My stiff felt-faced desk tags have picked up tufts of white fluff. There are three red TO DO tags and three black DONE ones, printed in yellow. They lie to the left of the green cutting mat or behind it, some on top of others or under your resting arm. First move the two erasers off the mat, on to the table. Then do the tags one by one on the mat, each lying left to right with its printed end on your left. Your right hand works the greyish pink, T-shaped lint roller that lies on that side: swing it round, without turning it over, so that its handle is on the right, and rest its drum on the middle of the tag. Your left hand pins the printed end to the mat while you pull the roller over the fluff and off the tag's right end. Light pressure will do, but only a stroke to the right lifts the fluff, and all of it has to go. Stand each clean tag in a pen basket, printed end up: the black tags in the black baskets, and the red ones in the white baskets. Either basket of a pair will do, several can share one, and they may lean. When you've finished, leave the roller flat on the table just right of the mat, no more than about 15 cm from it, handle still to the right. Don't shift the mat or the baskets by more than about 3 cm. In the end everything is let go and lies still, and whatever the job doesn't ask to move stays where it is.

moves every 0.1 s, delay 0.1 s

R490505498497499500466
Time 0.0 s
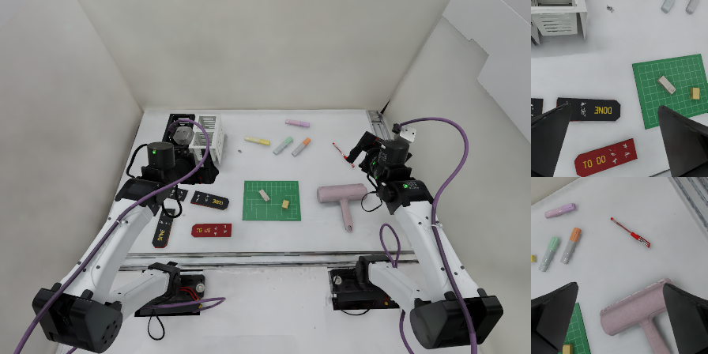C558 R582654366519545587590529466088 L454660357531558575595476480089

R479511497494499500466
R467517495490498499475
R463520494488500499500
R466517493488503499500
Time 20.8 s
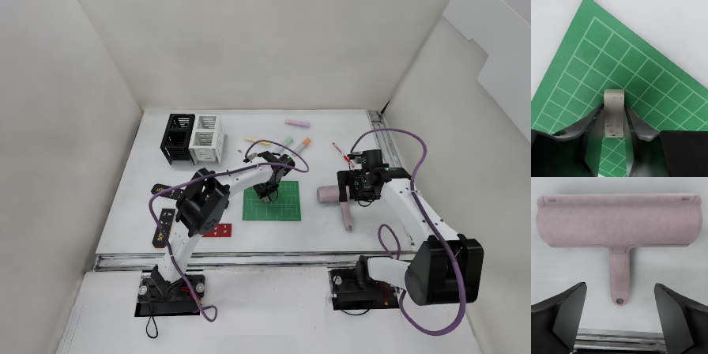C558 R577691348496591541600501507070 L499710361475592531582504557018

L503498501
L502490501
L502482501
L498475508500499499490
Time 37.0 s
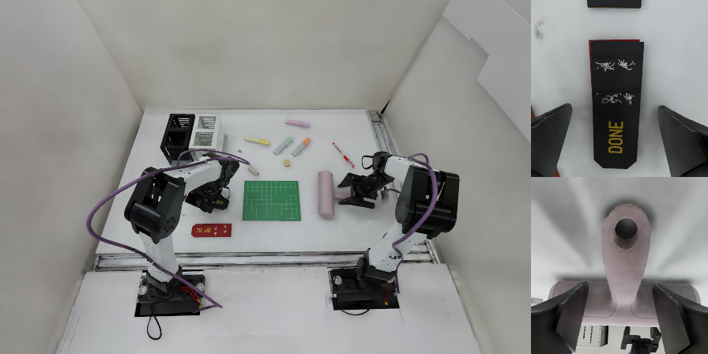C558 R577710358471595506486502401066 L446709354446583511523502597088

R490505499497500505500
R491504498497500505500
R494502499499500503500
R497499500
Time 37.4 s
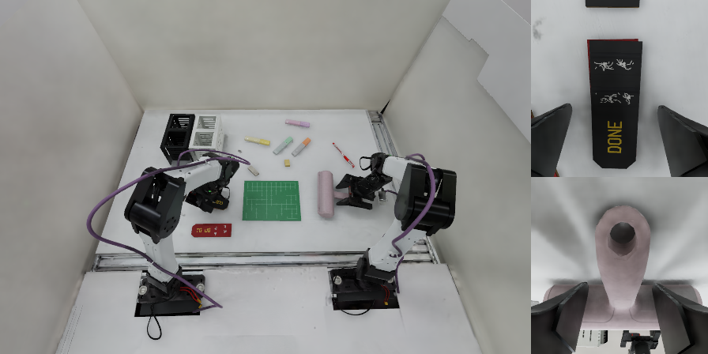C558 R575712358467594504486499401066 L446709354446583512523501597088

hold
hold
hold
hold
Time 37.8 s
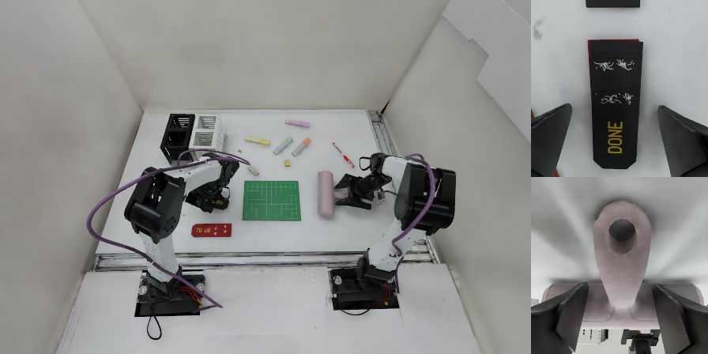C558 R574711358466594504486499401066 L446709354446583512523502597088

R499500499500500500460 L499500500500500500460
R498500499500500500460 L499499500500500500460
R498499500500500500460 L499499500500500500463
R499499501500500500471 L500499500500500500490
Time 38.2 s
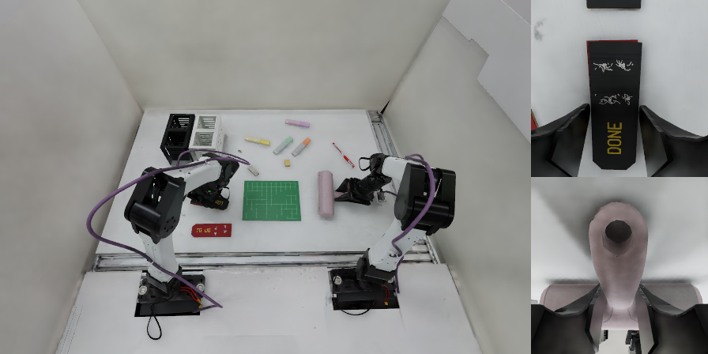C558 R574712357466594503486498401029 L446709354446583511523502597050

R499499501500500499472 L500499501500500500491
R499499501501500499472 L500499500500500500491
L500499500500500500491
hold
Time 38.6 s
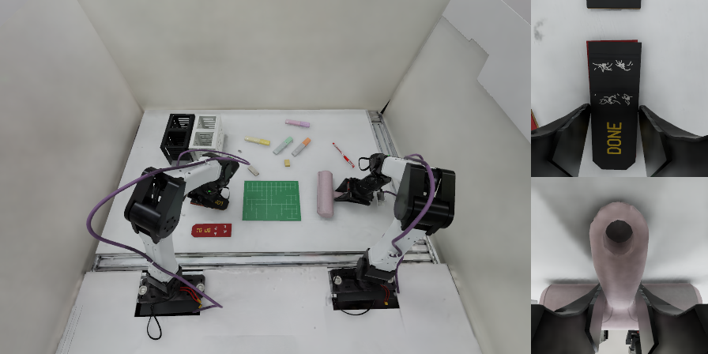C558 R574712357466594503486498401029 L446709354446583511523502597049

R499490500 L500491501
R499481500500499499490 L500483501
R488471500500495500490 L502479501500508500490
R479462501501492500490 L506475503501516500490
R467466504503490500490 L510474505502524499490
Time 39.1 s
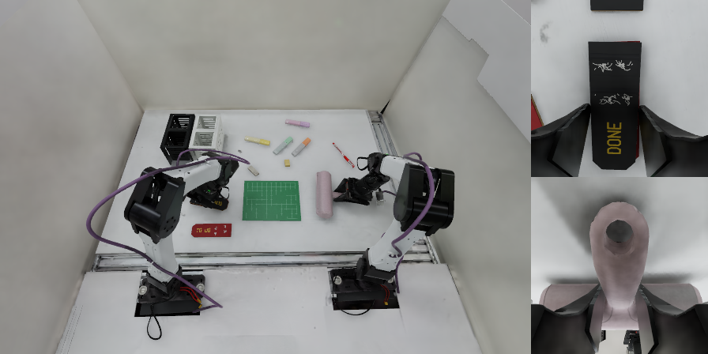C558 R571710357466594501489497401029 L445708353446583511525504597049

R460474503502490500490 L513474505503528499490
R463485501501492500490 L517479506503530499490
R468491503500494500490 L521483507503531499490
R478492506501497500490 L524486508503531499490
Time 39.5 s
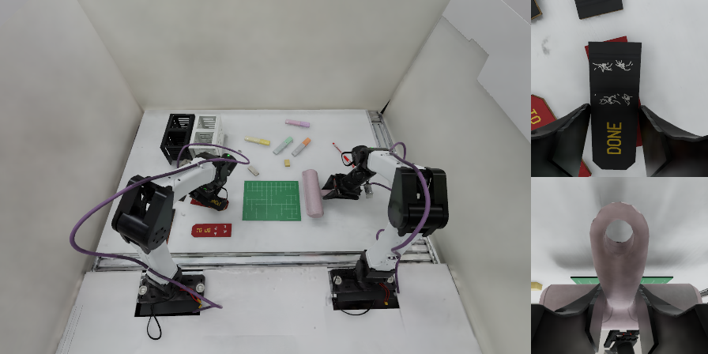C558 R560705356467594498501498400029 L446702353449584520543505590049

R484493508502498501490 L525487508504531499490
R492494509 L526488509504531498490
R497495509 L527489509504532497490
R500495510 L529489509504532496490
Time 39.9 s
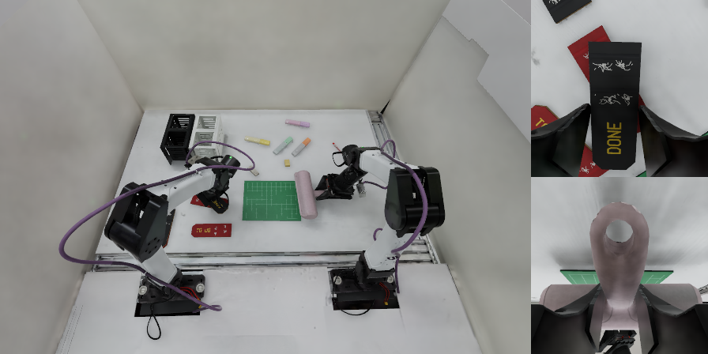C558 R553704355467594496505497400029 L451700353456584533569508572049

R500495510 L532490509504532495490
R500495510 L534490509504532494490
R500495510 L535491509504532494490
R500495509 L535492509504532494490
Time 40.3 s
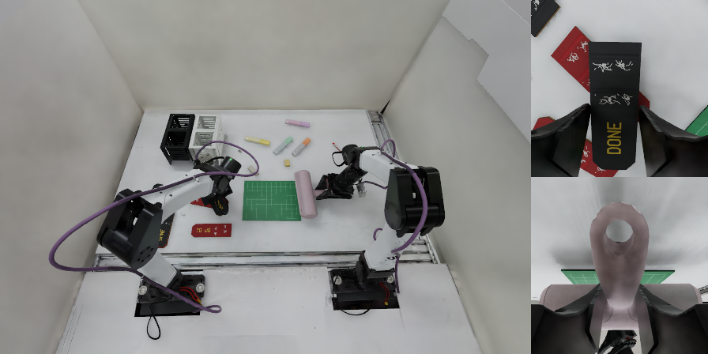C558 R553704356467594496505497400029 L454700354465584541584509554049

R500497505 L536491509504533494490
R500499502 L537491509504533493490
L538490509504533493490
L539489509504533492490
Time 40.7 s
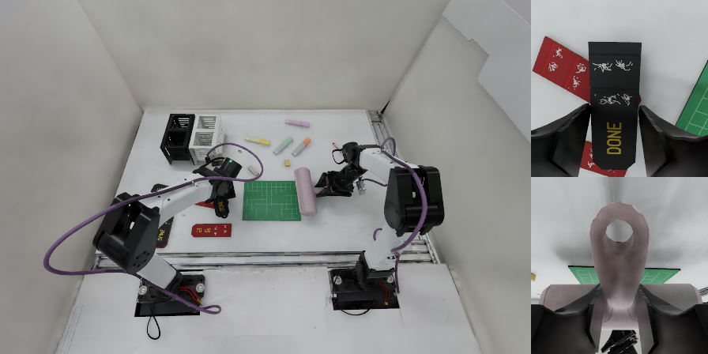C558 R553703358467594498505499400029 L460701354479586547596509526049

L539489508504534492490
L539488508504534492490
L539488507505534492490
L540487507505534491490
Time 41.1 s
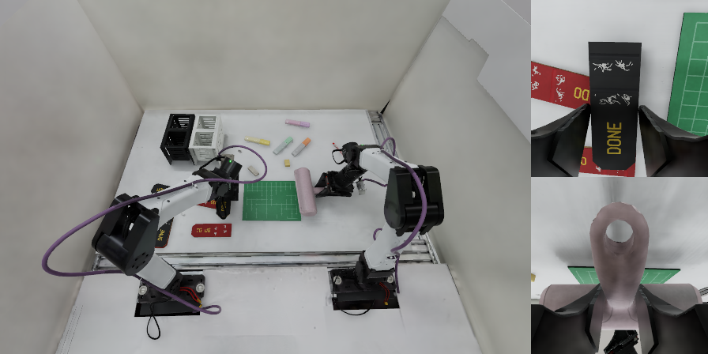C558 R553703358467594498505499400029 L466701355493587548600508499049

L540487507505534491490
L541487506505535491490
L541487506505535491490
L541487506505535491490
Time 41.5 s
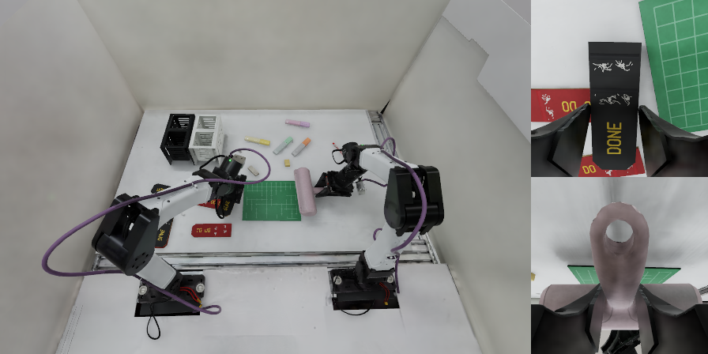C558 R553703358466594498505499400029 L471701355506588547597506475049

L541487507504535491490
L542487508504535491490
L544487509504535491490
L543487509504535491490
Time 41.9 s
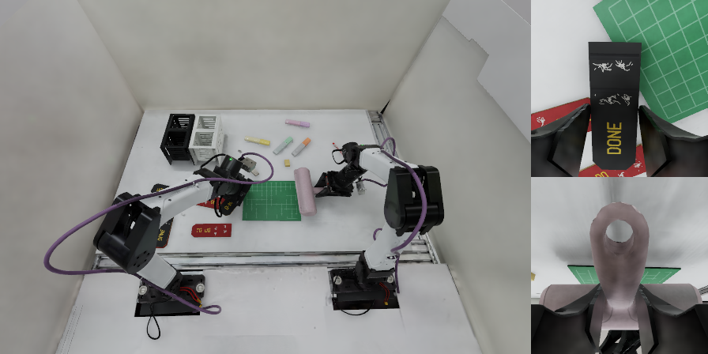C558 R553703358466594498505499400029 L477702354522589540584504446049

L542487508504534491490
L541487506503535491490
L540488505503534491490
L539489503502535491490
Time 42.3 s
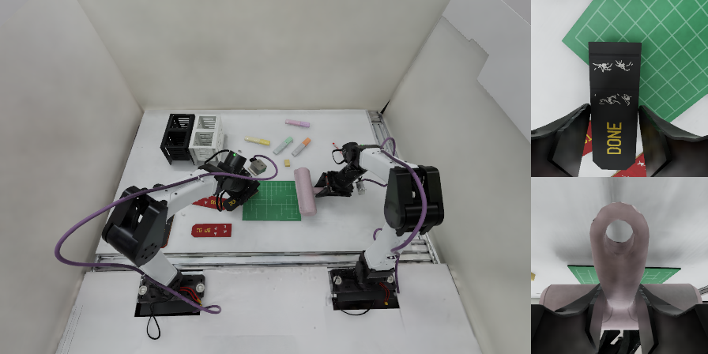C558 R553703358466594498505499400029 L483701355534588532566502425049

L538491502502535492490
L538492501501535492490
L537493500501535492490
L540496499500534491490
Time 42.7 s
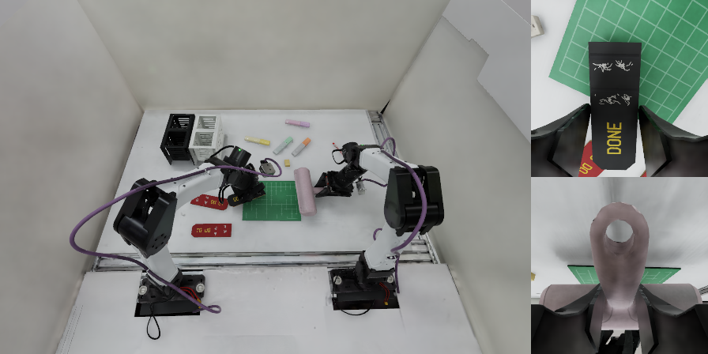C558 R553703358466594498505499400029 L488702356541589522546501411049

L542499497500533491490
L542503496500528491490
L538504496500522491490
L535503495500518491490
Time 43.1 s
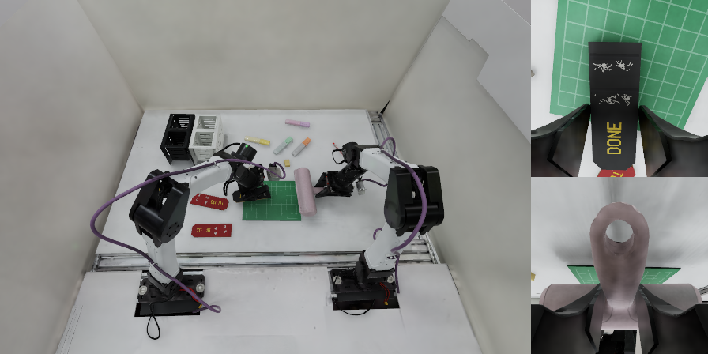C558 R553703358466594498505499400029 L494706357545589509520499402049

L533499496500514491490
L531497499501511490490
L531497498500510490490
L530500497500510490490
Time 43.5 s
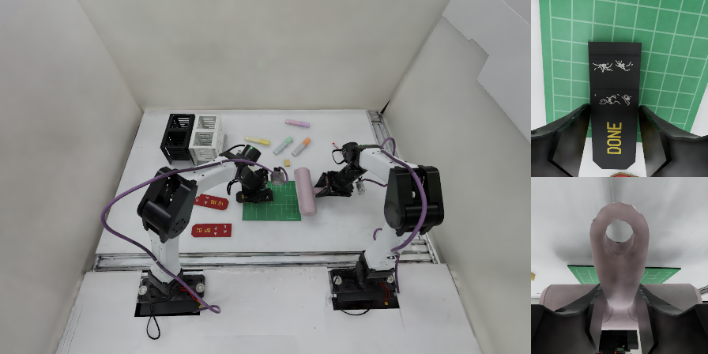C558 R553703358466594498505499400029 L497708357546589504511499401049

L530502497500510490490
L530505496499510491490
L530504495499510491490
L530503495499509490490
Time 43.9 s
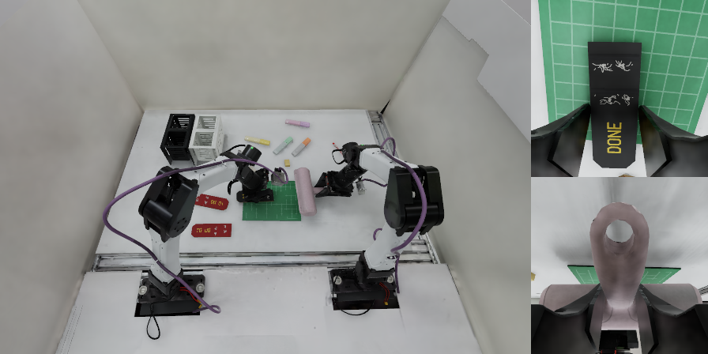C558 R553703358466594498505499400029 L497709357546589504508500400049

L529500494499508490490
L529499494499508490490
L529498494499508490490
L529499494499508490490
L529498495499507490490
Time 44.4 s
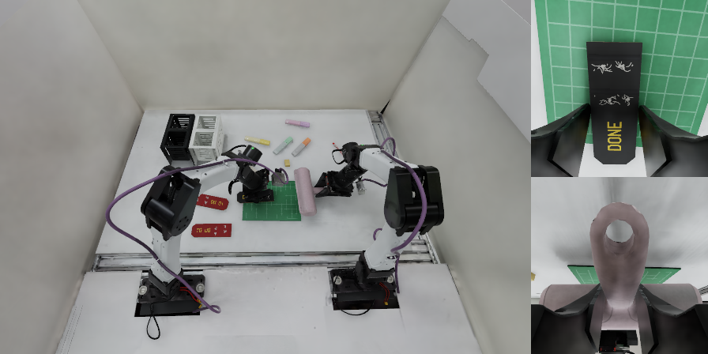C558 R553703358466594498505499400029 L497710357545589503508499400049

L528498494499507490490
L528498494499507490490
L528498494499507490490
L528498494499507490490
L528498494499507490490
L528498494499507490490
L528499494499507490490
L528498494499507490490
L528498494499507490490
L500500500500500500490
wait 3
L502495499
L502490499
L508487498500502497490
L515484497500504495490
L522484496499505492490
L526485496500506491490
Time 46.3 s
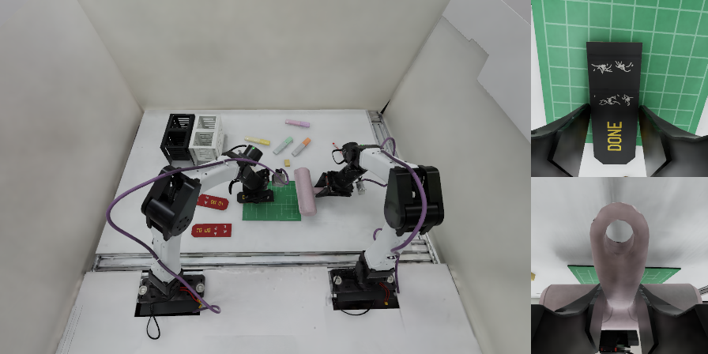C558 R553703358466594498505499400029 L498709357545589502506499400049

L525487496499505490490
L522491497499504490490
L520493499499504491490
L518496501500503491490
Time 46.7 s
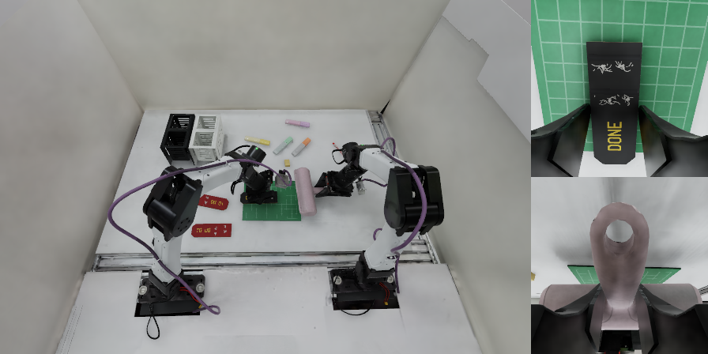C558 R553703358466594498505499400029 L501709355547588500503498400049

L516498501500503492490
L515496501500502492490
L515498501500502492490
L515501501500502492490
L515500501500502492490
L515500501500502492490
L515500501500502492490
L515500501500502492490
L515500501500502492490
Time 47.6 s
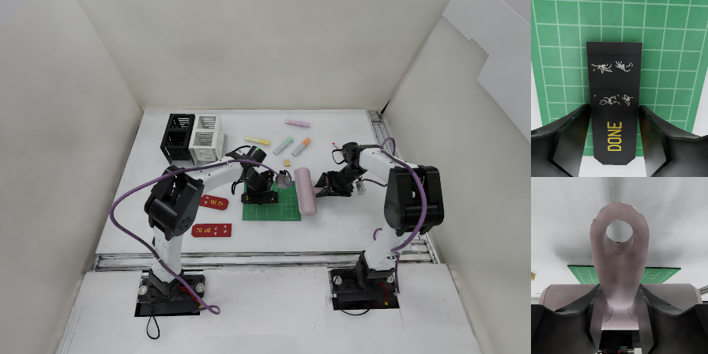C558 R553703358466594498505499400029 L501710355548588499502498400049

L515499501500502492490
L515499501500502492490
L514499501500502492490
L514499501500502492490
L514499501500502492490
L515499501500502493490
L514499501500502493490
L514499501500502493490
L517497501500502493490
L519494501500502493490
L521494501500502493490
L524494501500502493490
L525494501500502493490
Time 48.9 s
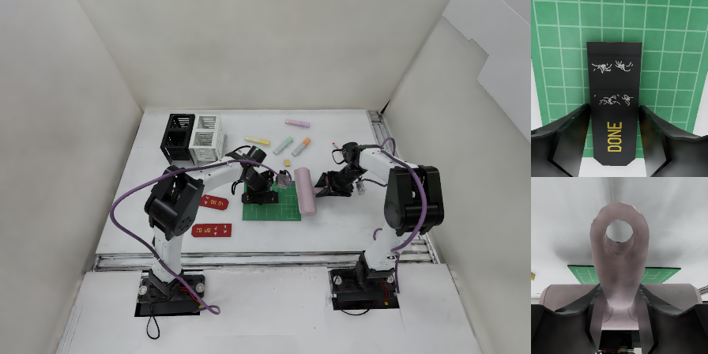C558 R553703358466594498505499400029 L502710356548588500503498400049

L525496501500503493490
L524497500501503494490
L520497499500502495490
L519497499500502495490
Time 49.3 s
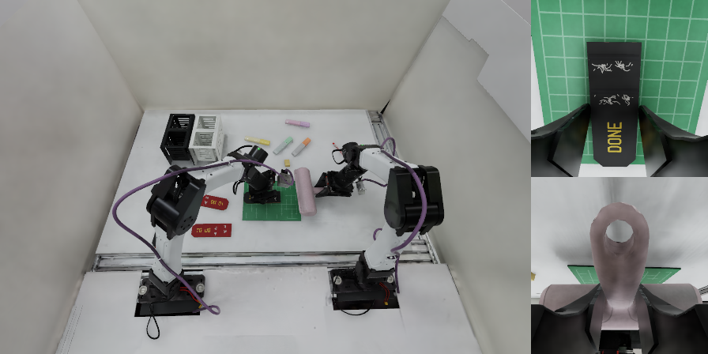C558 R553703358466594498505499400029 L504710356550587500503498400049

L519497499500502495490
L519497499500503495490
L519497499501503495490
L518497499500503495490
L518497499500503495490
L518497499500503495490
L518497499500503495490
L518497498500503495490
L517497498500503495490
L517497498500503496490
L517497498500503495490
L517497498500503495490
L517497498500503495490
L517497498500503496490
L517497498500503496520
L517496498500503496520
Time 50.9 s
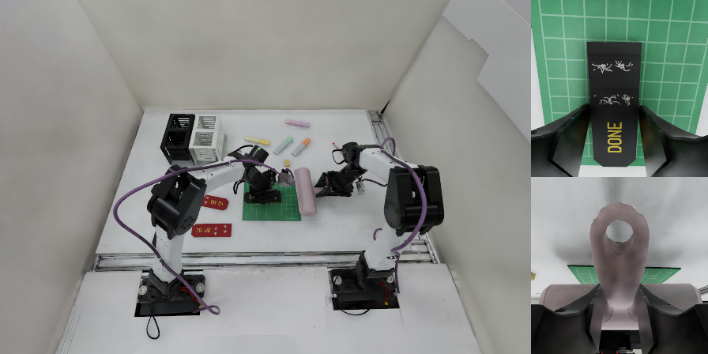C558 R553703358466594498505499400029 L505710356550587500503498400050

L515489498500503496517
L506481500
L493472501500498506500
L484464501500497512500
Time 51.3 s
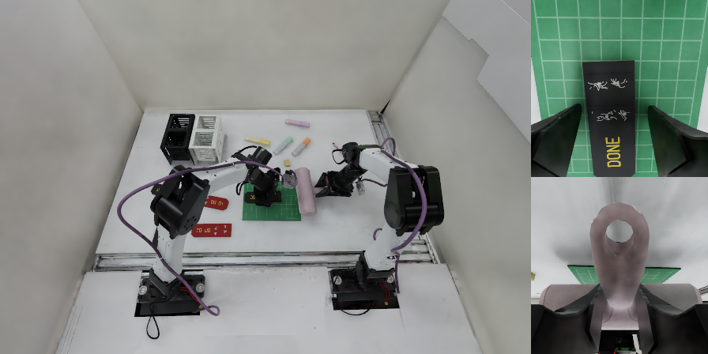C558 R553703358466594498505499400029 L509710356554584498500498400068

L475469500500495520460
L467479498500494526460
L461489495499494530467
L457496494498493533494
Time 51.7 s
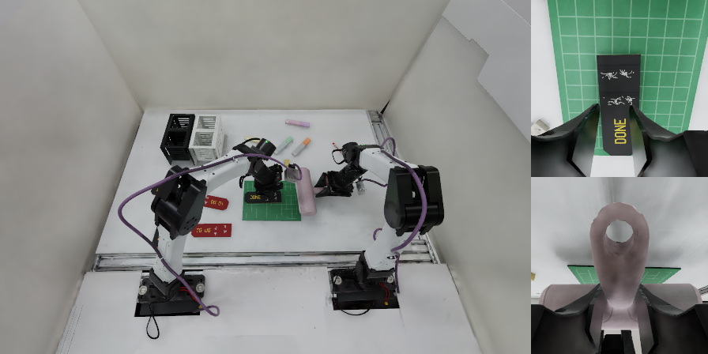C558 R553703358466594498505499400029 L508702358547588500501500400030

L455499494498493535500
L454496495499492535500
L454492495500492535500
L453489495500492534500
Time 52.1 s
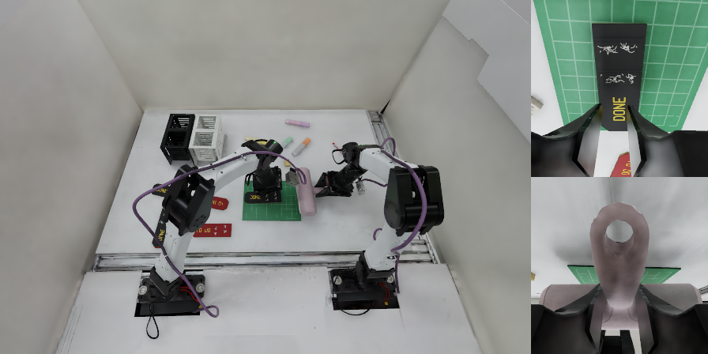C558 R553703358466594498505499400029 L501704358522598501504500400025

L452488496500492535500
L452487495500492535500
L459486495501469527500
L467485494503447519500
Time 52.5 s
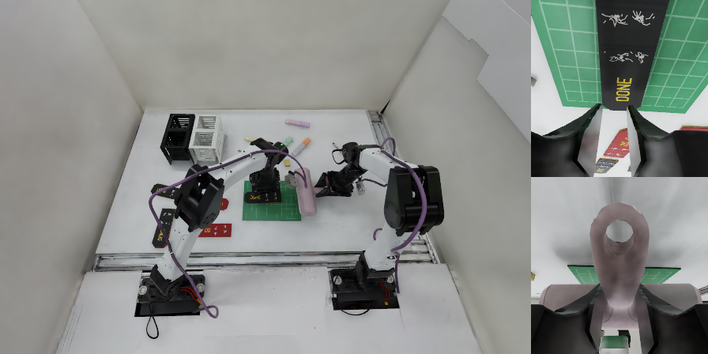C558 R553703358466594498505499400029 L494706358497600501510501400025

L474482494506428512500
L479481495508419508500
L478482497509413507500
L478484498508410506500
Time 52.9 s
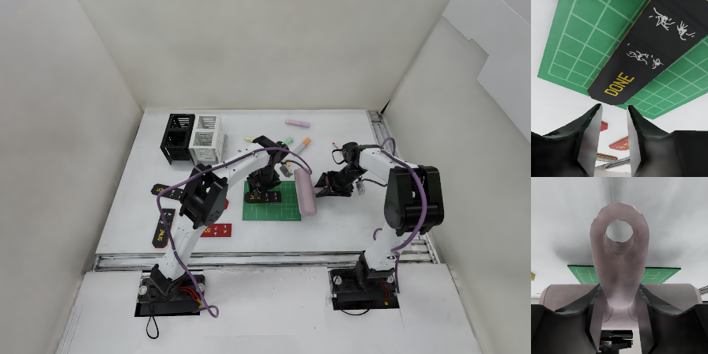C558 R553703358466594498505499400029 L493706357491600499561505421025

L481484498509409506500
L484484498509408506500
R490500500 L484484497510408506500
R480499500 L485479499512408505500
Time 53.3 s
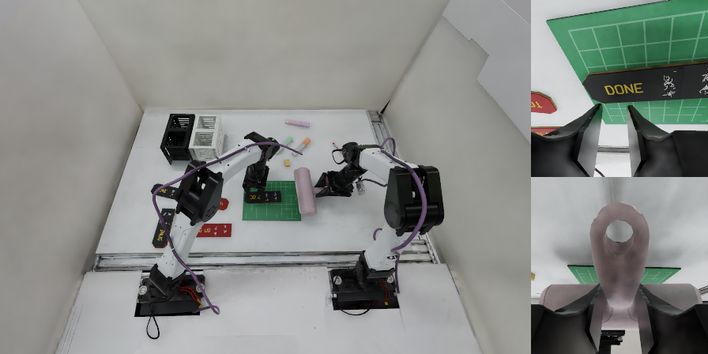C558 R553703358466594498505499400029 L491708357490599495599509491025

R466498501 L486474503514413505500
R455498502 L487470508516419504500
R457497505 L487472510515431504500
R458497509501504500490 L485476508513434505500
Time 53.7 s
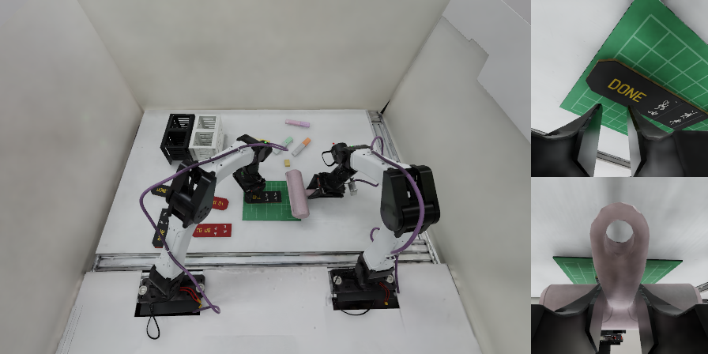C558 R544703355466594495508498400029 L491707355492599494578510562025

R457497513502505500490 L484479508512434505500
R458498513502505500490 L483480508511437505500
R457501511501505499490 L482484507509454506500
R462502511501505499490 L483486507508471506500
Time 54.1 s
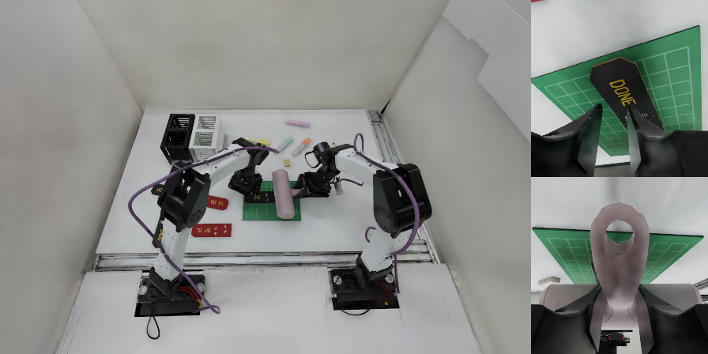C558 R531702355466594495509497400029 L491707355493600496532506594025

R466503512501505499490 L484490505506484506500
R477503512502505499490 L483488502505491506500
R481504511502505499490 L483489501504494506500
R483505511503504499490 L483489501504496507500
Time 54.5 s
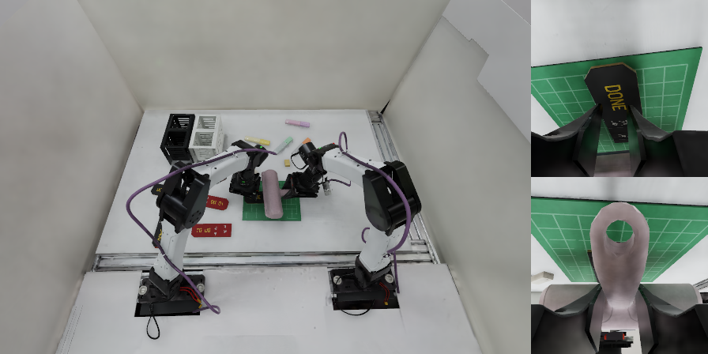C558 R522702355467594494507496400029 L491709357494600497516504599025

R482506511503503499490 L483489500504496507500
R482506511503502500490 L482489500503497507500
R483504510503502500490 L484489499503497506500
R482503511504502501490 L486489500503498505500
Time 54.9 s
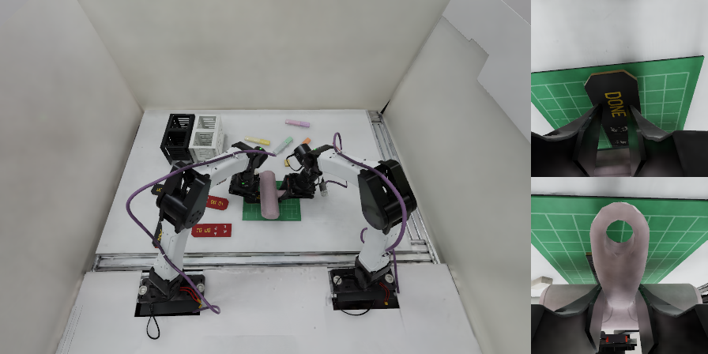C558 R519704355468595493505495400029 L490710357492600498515503599025

R481502511504501502490 L487490500503498505500
R479503511505500503490 L487490500503498505500
R479502511505500503490 L487491500503498505500
R479500510505500504490 L487491500503498505500
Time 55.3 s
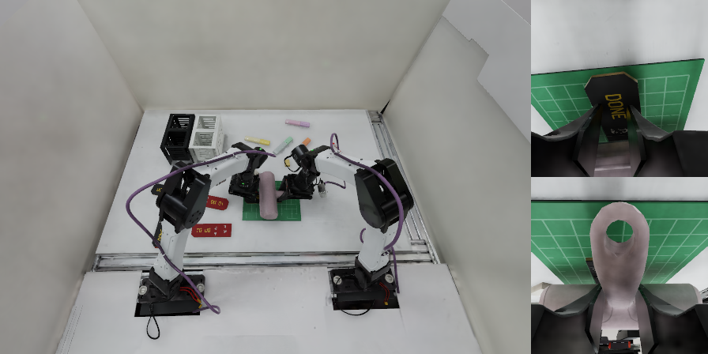C558 R519706355470595493503494400029 L490711357492600498514503599025

R480498510505499504490 L487491499502499505500
R480497510505499505490 L487491499502499505500
R480497510505499505490 L486491499502499505500
R481497510505499505490 L486491499502499505500
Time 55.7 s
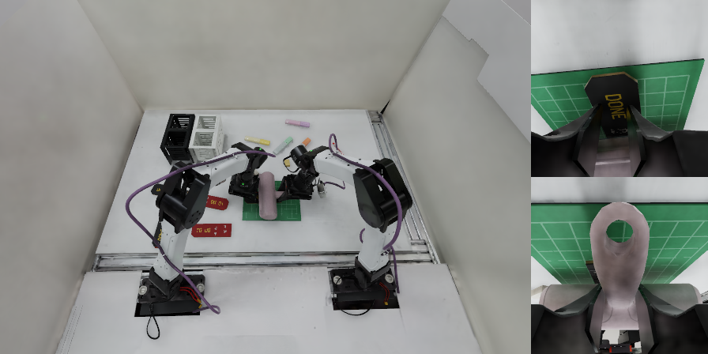C558 R518707356471596493503494400029 L490711357492600498514503599025

R481496510505498505490 L488491500502499505500
R484495509505498505490 L490492500502499504500
R489494508504499505490 L495492499
R494493506503500504490 L501492499
